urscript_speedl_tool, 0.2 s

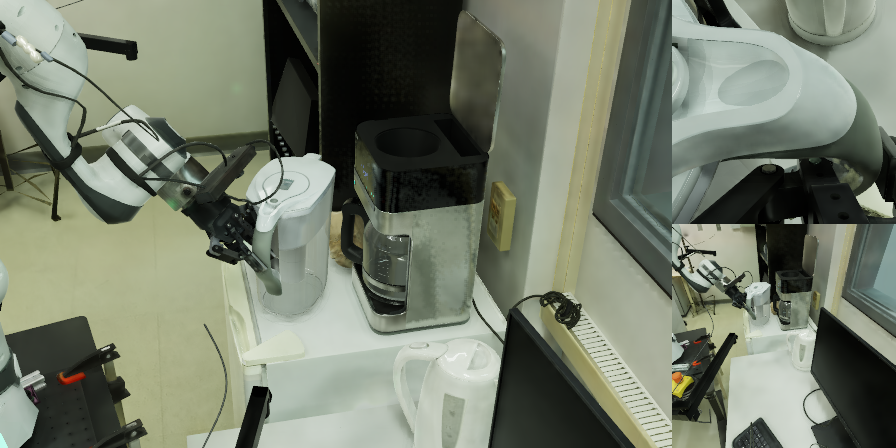R -127 818 1183, 69 71 -17, -39 16 -91, 27. Camera 1005, 0 53 85, 100 0 0

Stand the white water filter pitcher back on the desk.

speedl(in_tool([-0.002, -0.001, 0.001, -0.01, -0.03, -0.01]), a=5)
rq_move(255)
